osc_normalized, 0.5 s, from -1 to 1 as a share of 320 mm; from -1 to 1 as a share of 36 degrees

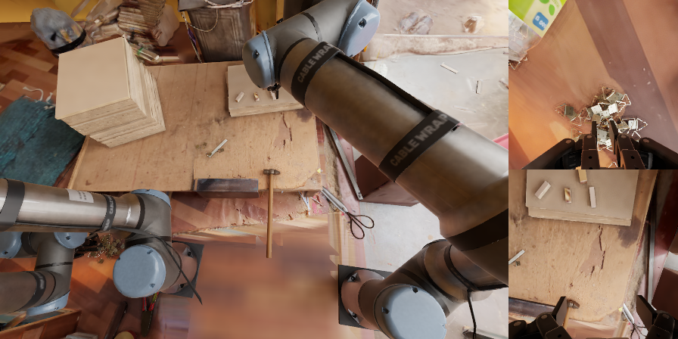R 541 -19 252, 0 0 -100, 32 -95 0, 88. L 16 679 -77, 0 0 -100, 74 -67 0, 20. Camera 81 -4 767, 36 11 -93, 13 -99 -7

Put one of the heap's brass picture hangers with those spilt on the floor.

[0.000, 0.000, 0.000, 0.000, 0.000, 0.000, -1.00, 0.002, -0.001, 0.000, -0.004, -0.004, -0.001, 0.26]
